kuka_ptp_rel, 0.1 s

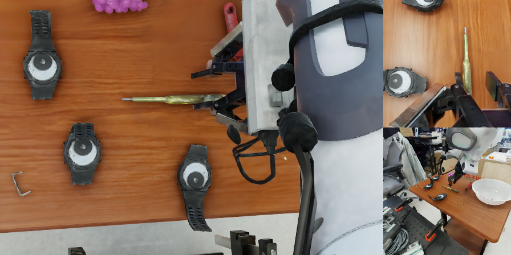R joints 31 41 -47 -112 66 112 35, 571 -6 54, -2 51 -86, 100 3 -1, 37. Camera 445 198 719, 11 -27 -96, -3 -96 27

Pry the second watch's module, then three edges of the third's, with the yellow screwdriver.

PTP_REL {A1 0.10, A2 0.15, A3 0.37, A4 -0.47, A5 0.83, A6 0.79, A7 -0.24}
GRIP(36.4)
